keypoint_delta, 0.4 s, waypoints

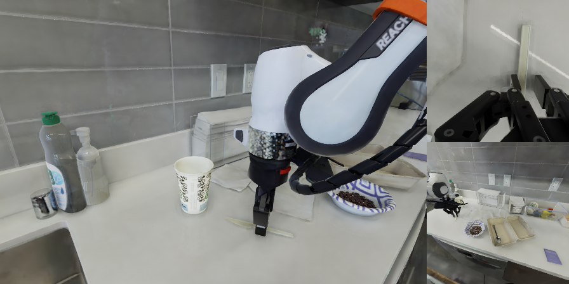R 109 333 378, 0 100 -1, -33 -1 -94, 24. Camera 345, 1 36 93, 100 -2 0

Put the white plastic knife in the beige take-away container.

R497505503498499500501501508
